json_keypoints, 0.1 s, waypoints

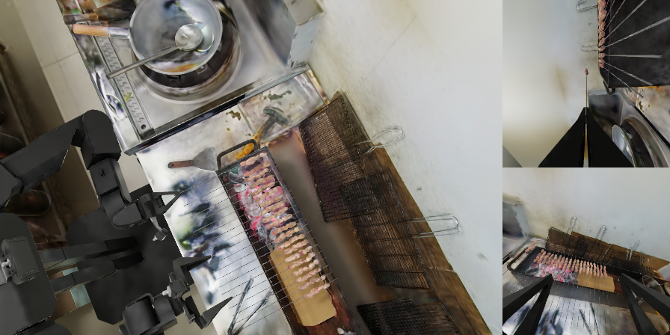R 428 -226 534, 94 -2 -33, 8 -95 29, 99. L 390 23 317, 100 -5 3, 3 9 -100, 1. Camera 561 -148 1289, 7 15 -99, 89 -45 -1
{"right": {"points": [315.0, -223.3, 573.7, 423.4, -168.9, 516.7, 433.2, -282.6, 551.7]}, "left": {"points": [270.1, 28.8, 313.7, 390.2, 24.0, 306.7, 389.5, 22.2, 327.4]}}

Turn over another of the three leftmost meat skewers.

{"left": {"points": [269.9, 25.0, 275.0, 389.9, 24.1, 265.0, 389.9, 22.1, 285.0]}}
